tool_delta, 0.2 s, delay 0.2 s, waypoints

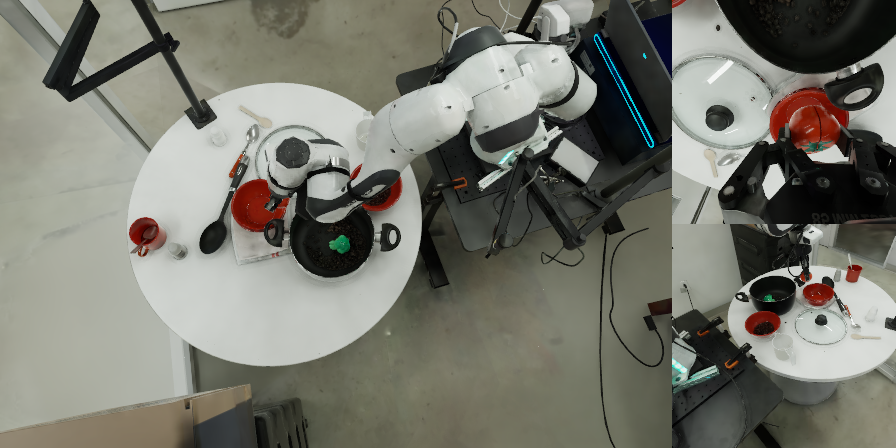R -163 1260 436, -20 98 5, -48 -6 -88, 55. Camera 1430, 0 96 27, 100 0 0

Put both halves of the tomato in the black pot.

R558506483503508509460
